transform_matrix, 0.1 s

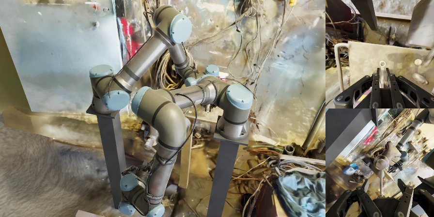R -147 39 34, 100 -4 0, -3 -66 75, 88. L 334 -173 12, 7 0 -100, -11 99 0, 23. Camera -1098 -297 1243, 73 21 -66, 28 -96 0
right matrix: 0.033 -0.027 0.999 -0.147 0.752 -0.658 -0.043 0.039 0.658 0.753 -0.001 0.034; gripper: 0.088
left matrix: -0.991 -0.111 0.073 0.334 -0.111 0.994 0.004 -0.173 -0.073 -0.004 -0.997 0.012; gripper: 0.023

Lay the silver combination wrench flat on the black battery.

right matrix: 0.032 -0.027 0.999 -0.147 0.752 -0.658 -0.042 0.039 0.658 0.753 -0.001 0.034
left matrix: -0.991 -0.111 0.074 0.334 -0.111 0.994 0.003 -0.173 -0.074 -0.005 -0.997 0.012; gripper: 0.004
